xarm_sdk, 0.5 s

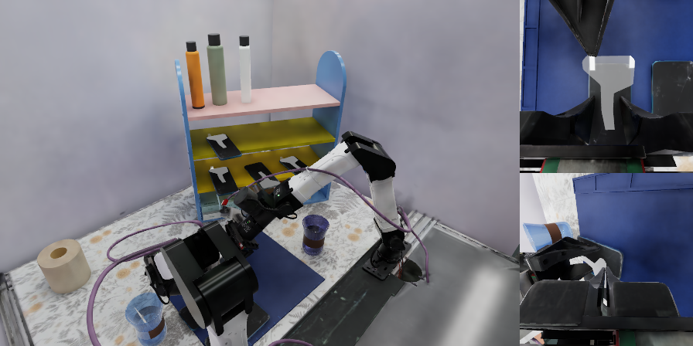R 284 103 67, 34 64 -69, 1 -73 -68, 1. L 262 175 29, 0 -76 -65, -100 0 0, 39. Camera -201 457 750, 60 -59 -54, -70 -71 0
right.set_servo_cartesian([284.4, 103.4, 66.7, -135.4, -14.7, -13.2])
right.set_gripper_position(7)
left.set_servo_cartesian([261.6, 175.4, 29.4, 179.8, -49.4, -89.7])
left.set_gripper_position(389)

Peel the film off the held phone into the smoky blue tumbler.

right.set_servo_cartesian([281.8, 83.0, 85.8, -136.3, -14.3, -12.4])
right.set_gripper_position(0)
left.set_servo_cartesian([252.9, 188.2, 3.9, 176.3, -43.8, -86.8])
left.set_gripper_position(388)
